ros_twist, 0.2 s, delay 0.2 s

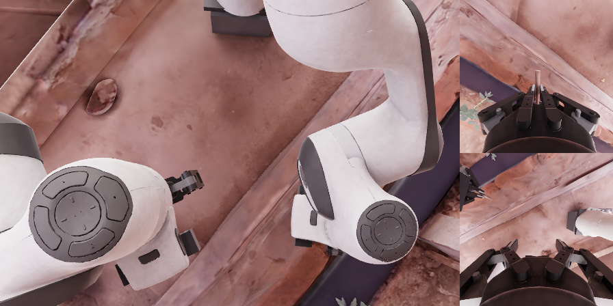R 161 -86 313, -1 1 -100, -49 -87 0, 85. L 413 55 133, 1 1 -100, -50 87 0, 9. Camera 244 -14 961, -6 7 -100, 81 58 -1

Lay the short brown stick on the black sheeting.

right_twist: {linear: {x: 0.000, y: 0.000, z: 0.000}, angular: {x: 0.00, y: 0.00, z: 0.00}}
right_gripper: {position: 0.085}
left_twist: {linear: {x: 0.146, y: -0.008, z: -0.010}, angular: {x: 0.00, y: 0.00, z: 0.73}}
left_gripper: {position: 0.000}
